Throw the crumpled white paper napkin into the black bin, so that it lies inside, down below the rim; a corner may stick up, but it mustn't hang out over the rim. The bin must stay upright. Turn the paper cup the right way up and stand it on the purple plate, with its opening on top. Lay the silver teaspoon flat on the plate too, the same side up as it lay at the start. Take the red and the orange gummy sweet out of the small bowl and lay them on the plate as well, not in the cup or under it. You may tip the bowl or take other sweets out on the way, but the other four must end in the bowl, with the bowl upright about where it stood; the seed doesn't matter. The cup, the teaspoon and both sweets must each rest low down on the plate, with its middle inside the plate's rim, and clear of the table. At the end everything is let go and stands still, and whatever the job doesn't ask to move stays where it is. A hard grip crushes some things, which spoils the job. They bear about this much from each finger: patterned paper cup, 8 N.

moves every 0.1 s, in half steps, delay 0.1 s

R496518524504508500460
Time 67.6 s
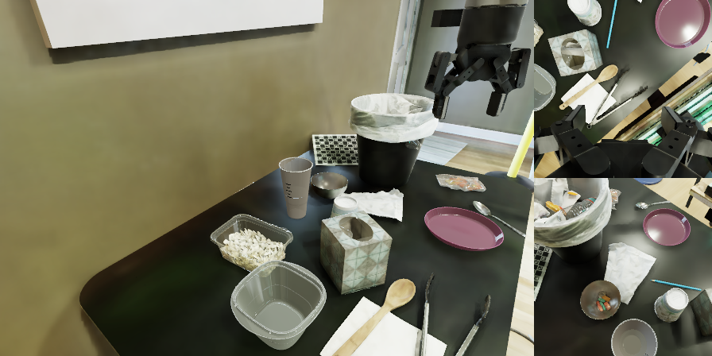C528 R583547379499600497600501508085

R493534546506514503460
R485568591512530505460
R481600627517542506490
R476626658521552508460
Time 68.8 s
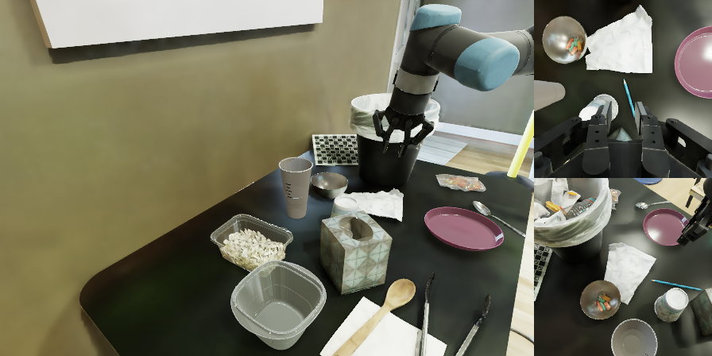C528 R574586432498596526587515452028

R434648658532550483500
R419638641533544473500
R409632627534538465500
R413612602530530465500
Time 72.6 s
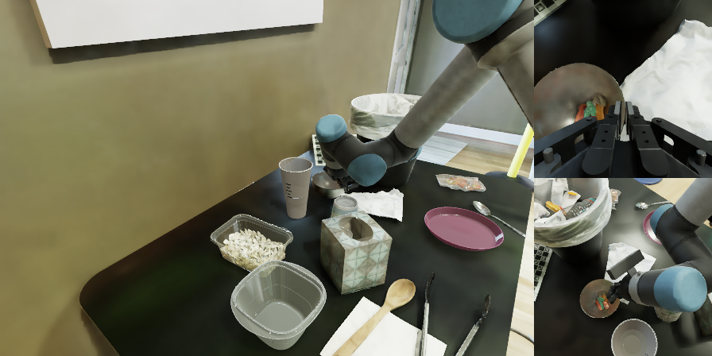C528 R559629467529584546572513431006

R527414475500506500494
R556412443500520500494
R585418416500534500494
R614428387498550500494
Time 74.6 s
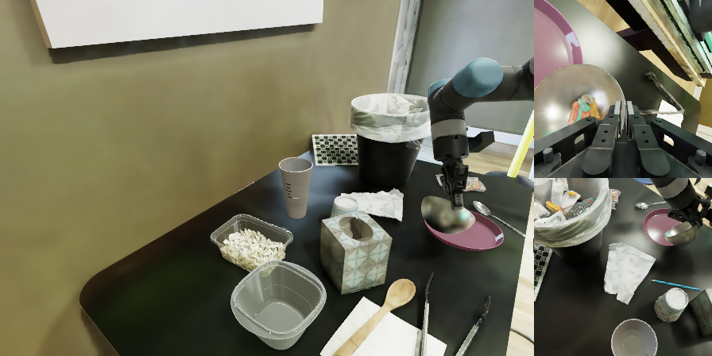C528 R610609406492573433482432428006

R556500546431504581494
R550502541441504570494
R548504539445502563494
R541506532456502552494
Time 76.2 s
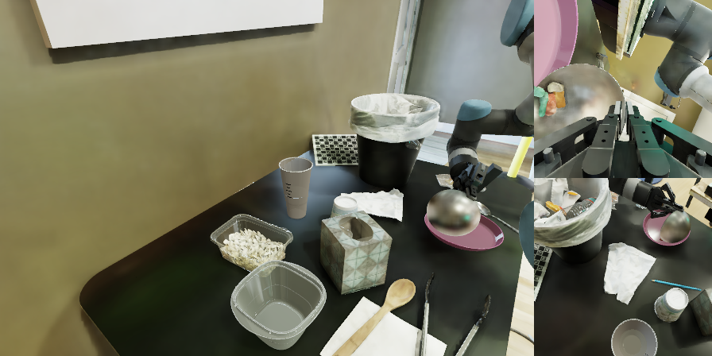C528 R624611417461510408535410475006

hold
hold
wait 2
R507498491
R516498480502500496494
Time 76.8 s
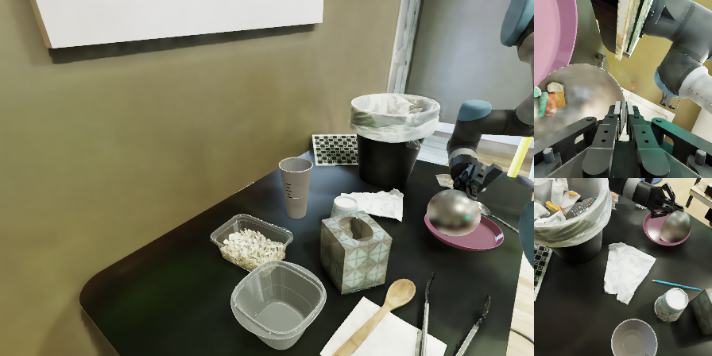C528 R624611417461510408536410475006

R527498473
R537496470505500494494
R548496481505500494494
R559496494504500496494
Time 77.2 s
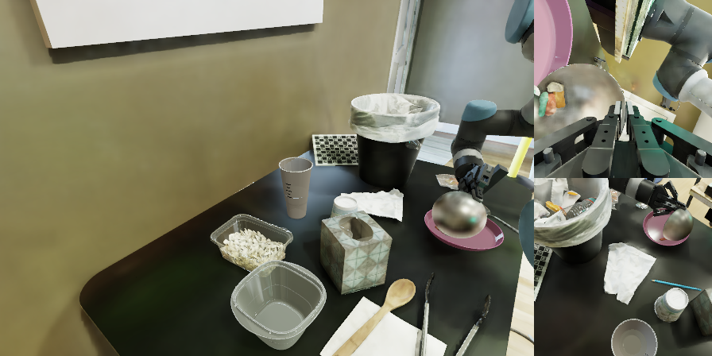C528 R628611414461511408534410475006

R567498513
R572498527
R575500538
R576500544500500502494
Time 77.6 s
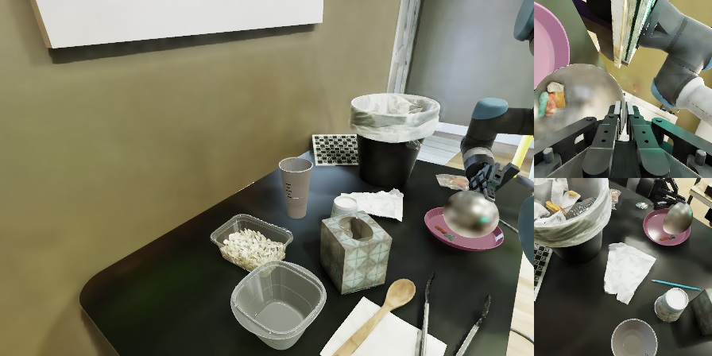C528 R635610415461512409534409474006

R570502543
R562502541
R547502529496500504494
R532504519493500505494
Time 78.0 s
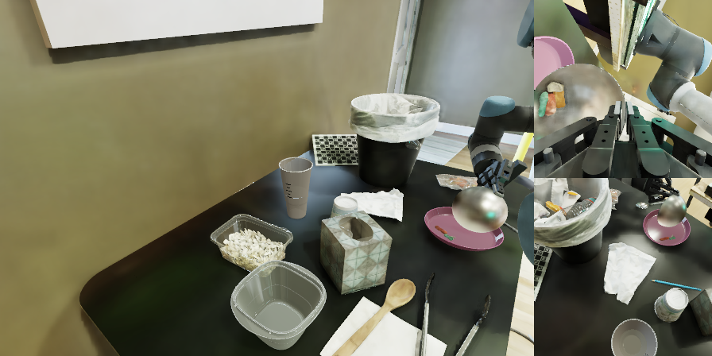C528 R643610420461512408534410474006

R519504510493500507494
R510504505491500509494
R504504500491500509494
R500504498491500509494
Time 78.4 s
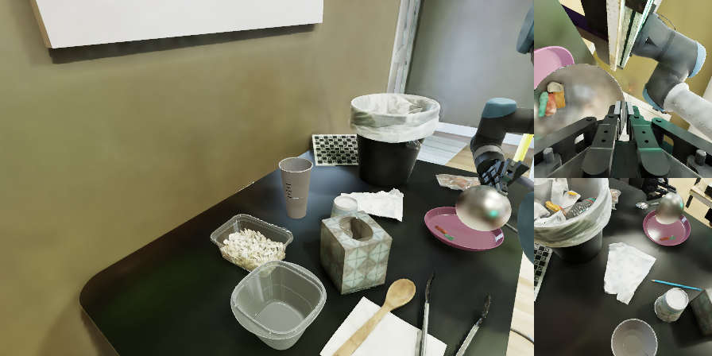C528 R646611422461508408537410477006

R498504498493500509494
R498504496493500509494
R498504498495500508494
R498504498495500506494
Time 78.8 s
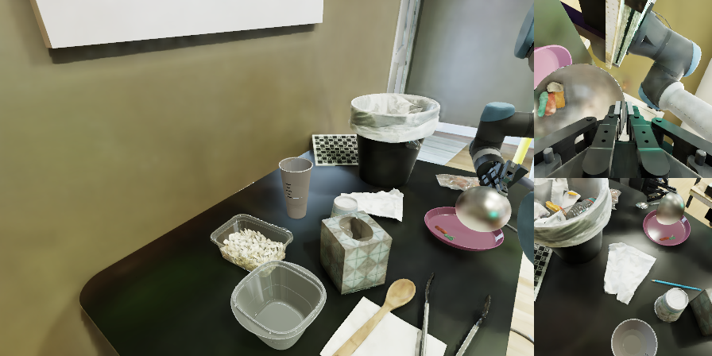C528 R646611421461503408540411480006

hold
hold
hold
hold
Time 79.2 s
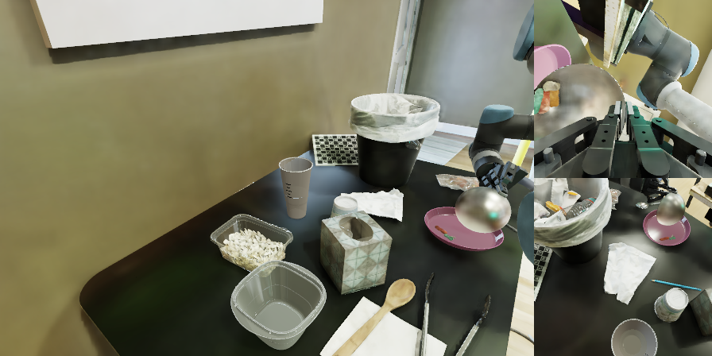C528 R646611421461502408542411481006

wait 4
R498500498
R498500496498500502494
R497502494498500504494
R497502492495500506494
R495502489495500506494
R495502489493500505494
R497502492495500506494
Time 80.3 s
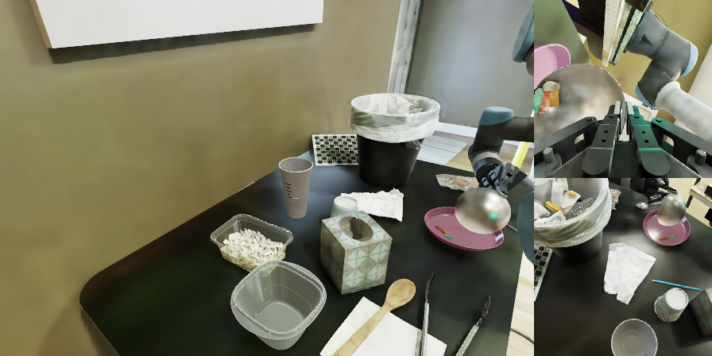C528 R646612421461500408543412482006

R497502494
R498500496
R498500496
hold
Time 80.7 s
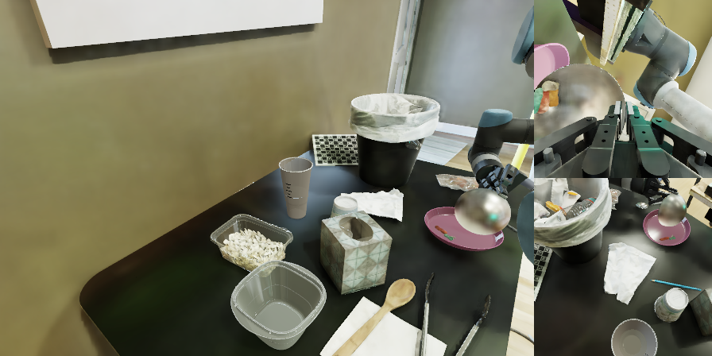C528 R645612420461498408545412483006

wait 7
R498500516
R497500530
R493500546
R492500557
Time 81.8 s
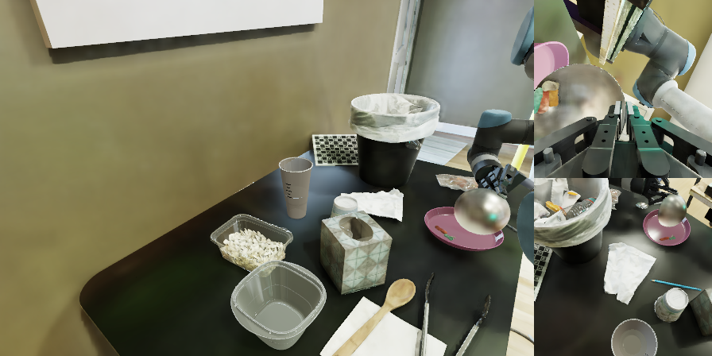C528 R645612421461497408545412484006

R491500563
R491500567
R490500559
R489500551
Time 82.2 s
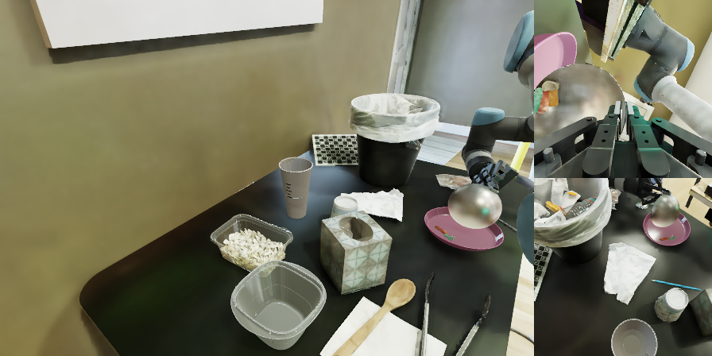C528 R644612429461497408545412484006

R485502529498500502494
R483502508496500504494
R483502490495500506494
R482504480495500506494
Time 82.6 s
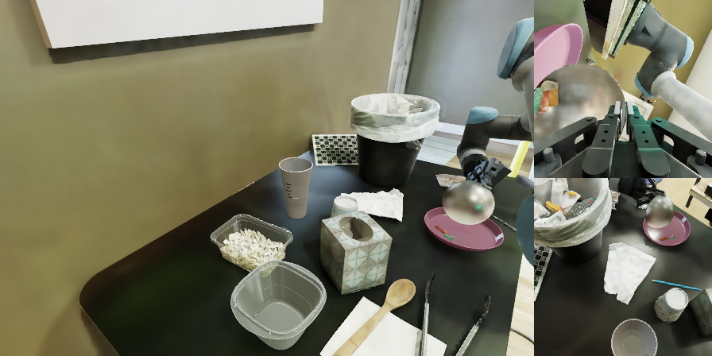C528 R643612432461496408546412485006

R483504474495500506494
R483504472495500506494
R486502478
R491500487
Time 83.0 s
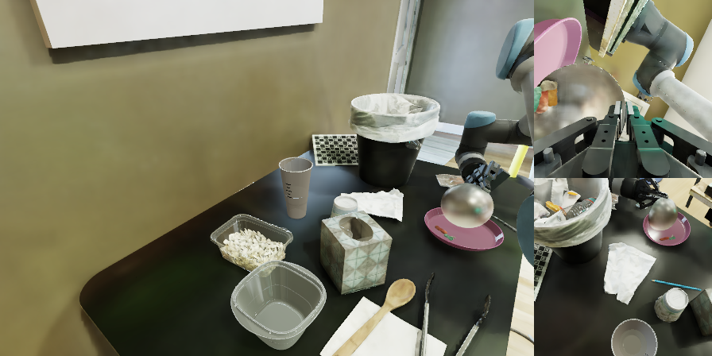C528 R640613428461492408548413487006

R495498493
R498496498
hold
R500496502
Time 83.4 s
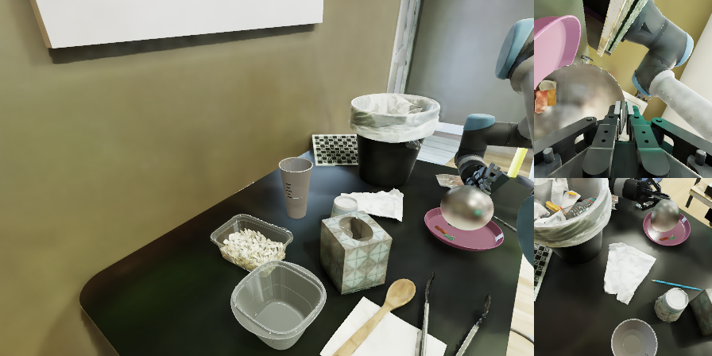C528 R640613427461491408549414488006

hold
hold
hold
hold
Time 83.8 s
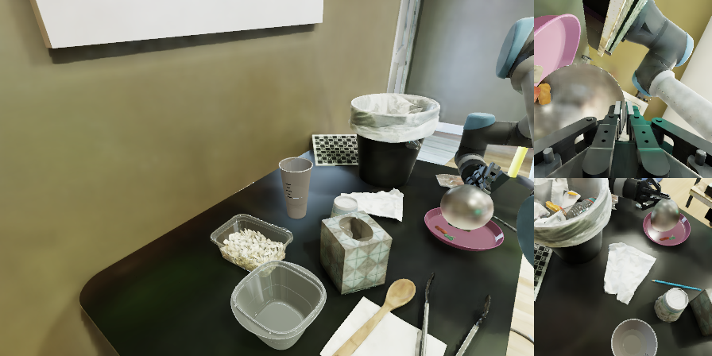C528 R640613427461492408549414487006

hold
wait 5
R503500488502500498494
R506498477504500496494
R508496465507500493494
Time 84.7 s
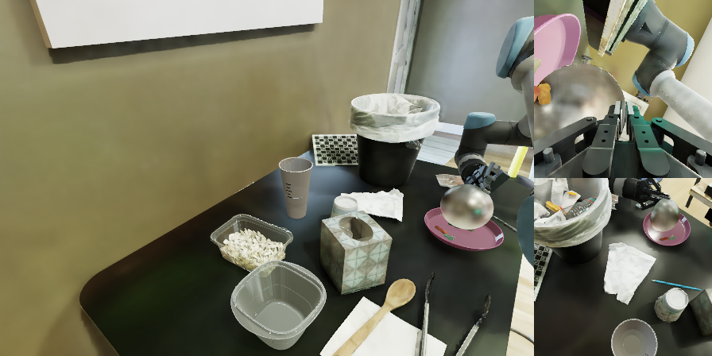C528 R640613427461492408549414487006

R510496457507500491494
R509496451507500493494
R505496446505500492494
R500496442
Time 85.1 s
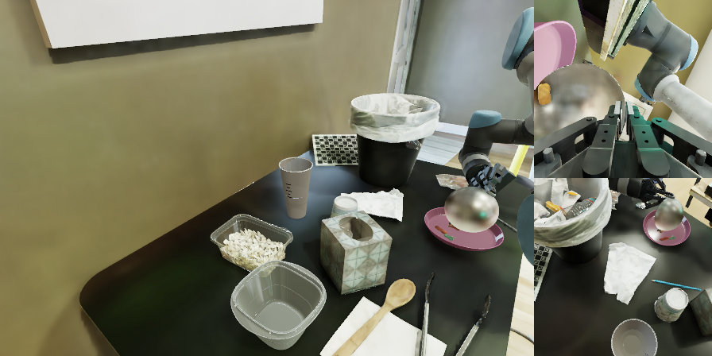C528 R640612423461496408546413484006

R496496437
R494498439
R494498441500500500494
R494498457
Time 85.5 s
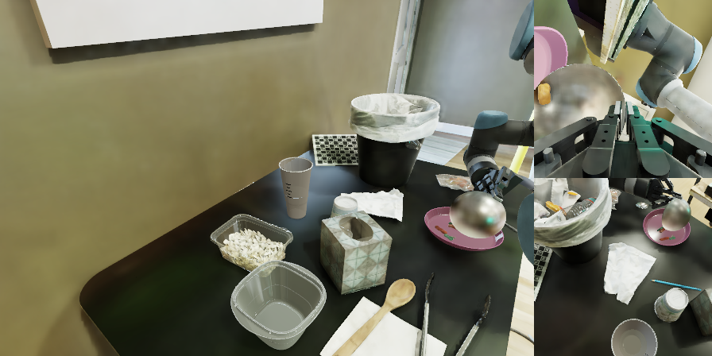C528 R640612415461498408544412483006

R497498470
R500498482
R501498490
R501500494
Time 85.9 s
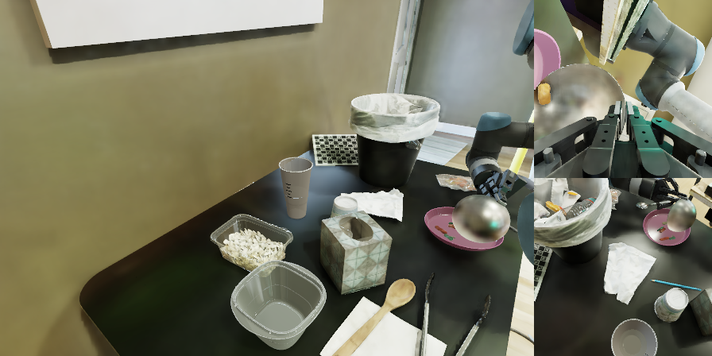C528 R639612412461498408545412484006

R500500496
hold
hold
hold
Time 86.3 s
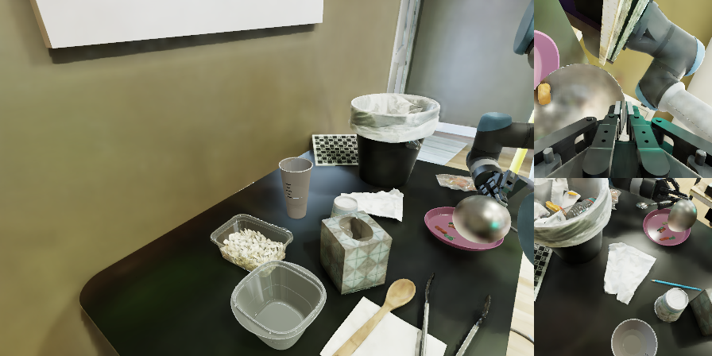C528 R639612411461497408545412484006

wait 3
R504500502496500504494
R506502505493500507494
R507502507491500509494
R509506509489500511494
R509506509489500513494
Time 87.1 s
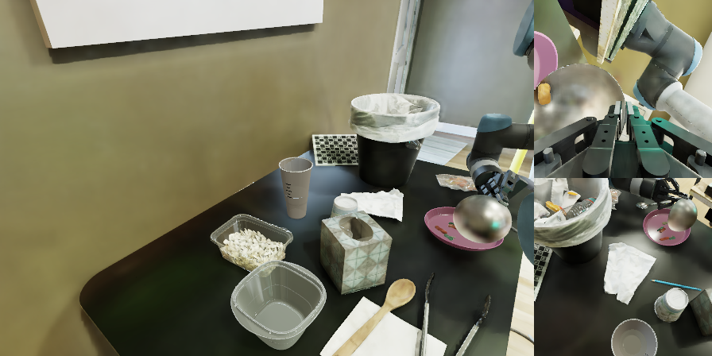C528 R640612412461494408547413486006

R509508509487500513494
R511508509486500515494
R511508509486500515494
R507506507491500511494
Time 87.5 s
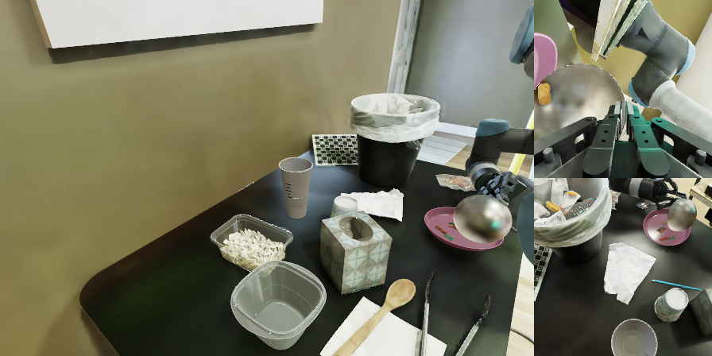C528 R641612413462488408552415490006

R506506505493500507494
R504504502496500504494
R502504502
hold
